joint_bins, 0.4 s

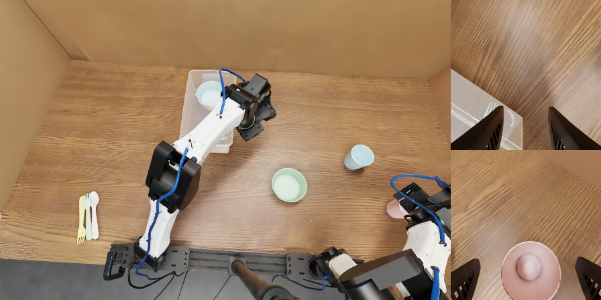R joints -58 73 39 -14 -6 -6, 201 -536 132, 46 -52 -72, -75 -66 0, 93. L joints -32 125 112 -63 5 22, 406 -17 129, 16 -21 -96, -82 -57 -1, 42. Camera 29 50 862, 38 1 -92, 6 -100 1

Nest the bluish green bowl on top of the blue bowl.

128 128 128 128 128 128 254 86 108 75 174 128 53 115
